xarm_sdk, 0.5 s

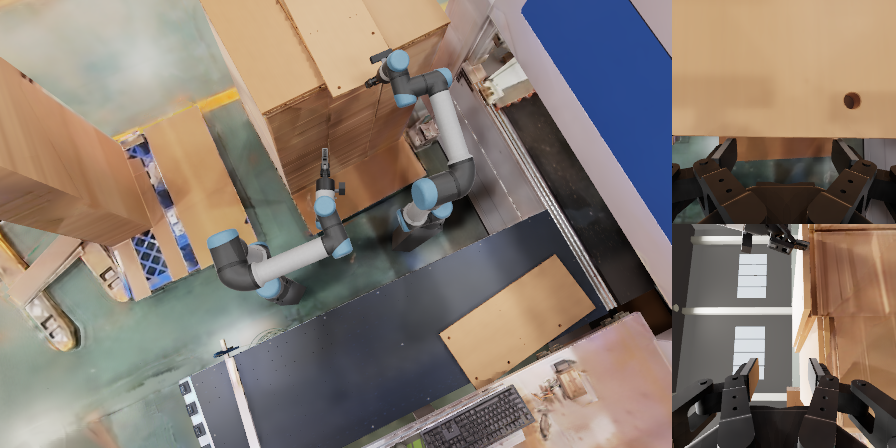R -345 6 534, -91 41 0, 0 0 -100, 44. L -578 363 480, -34 0 -94, -1 100 0, 85. Camera 196 -194 1941, -18 8 -98, 42 91 0
right.set_servo_cartesian([-345.3, 5.9, 533.6, -90.2, 0.0, 66.1])
right.set_gripper_position(444)
left.set_servo_cartesian([-577.7, 363.3, 480.5, -179.9, -19.7, -179.5])
left.set_gripper_position(848)

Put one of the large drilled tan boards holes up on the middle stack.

right.set_servo_cartesian([-345.2, 5.9, 533.5, -90.2, 0.1, 66.1])
right.set_gripper_position(446)
left.set_servo_cartesian([-611.3, 370.1, 481.1, -179.9, -19.7, -178.9])
left.set_gripper_position(850)
